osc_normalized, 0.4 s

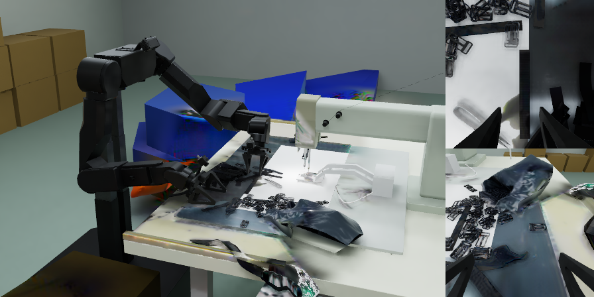R 449 -239 64, 93 -1 -36, 0 -100 1, 99. L 499 18 57, 3 -42 -91, -100 -2 -3, 43. Camera 985 -1670 787, -32 88 -34, 94 34 0

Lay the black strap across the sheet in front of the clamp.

[0.000, 0.000, 0.000, 0.000, 0.000, 0.000, -0.99, 0.000, -0.002, -0.004, 0.000, 0.000, 0.000, 0.12]
